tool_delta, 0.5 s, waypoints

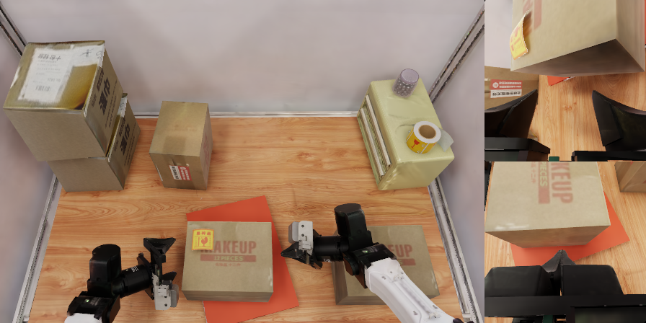R 100 915 260, -90 42 10, 9 -5 99, 0. L -180 940 254, 80 43 42, -1 70 -71, 87. Camera 1027, -1 87 49, 100 1 0

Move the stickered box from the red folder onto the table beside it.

R487485507506502508500 L507502502501505501501
